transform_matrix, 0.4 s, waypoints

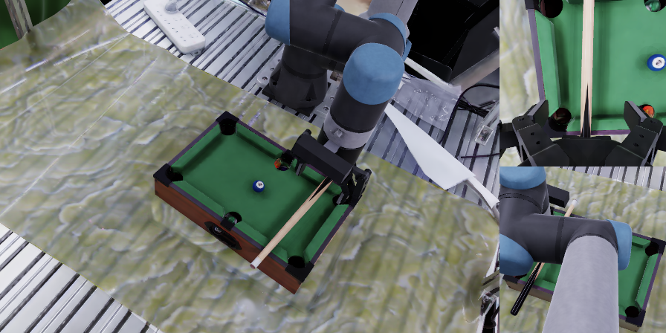R 325 179 127, 0 0 -100, -16 -99 0, 85. Camera 831 208 778, -57 -20 -80, -49 86 13
matrix: 0.987 -0.160 -0.003 0.325 -0.160 -0.987 -0.001 0.179 -0.003 0.001 -1.000 0.127; gripper: 0.085

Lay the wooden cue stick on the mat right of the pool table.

matrix: 0.986 -0.169 -0.003 0.325 -0.169 -0.986 -0.001 0.178 -0.003 0.001 -1.000 0.092; gripper: 0.050
